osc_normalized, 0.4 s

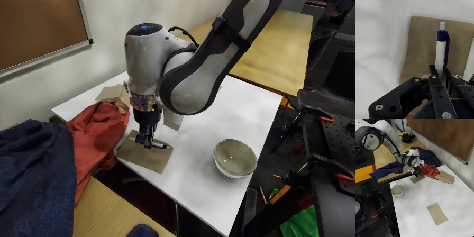R 633 132 47, -1 1 -100, -13 99 2, 11. Camera 453 450 508, 21 -70 -69, -93 -36 9

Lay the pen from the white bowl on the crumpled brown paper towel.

[0.005, -0.001, -0.072, 0.000, 0.000, 0.000, 1.00]
